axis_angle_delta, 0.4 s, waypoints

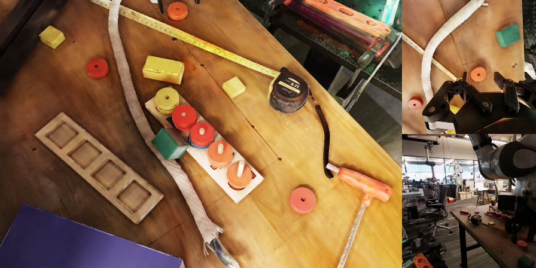R 411 -177 23, -2 1 -100, -85 52 2, 59. Camera 780 204 537, -34 -30 -89, -67 75 1

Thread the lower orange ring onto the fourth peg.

position: 0.3 0.1 -0.8; rotation: -0.35 -0.91 -0.23 1.3
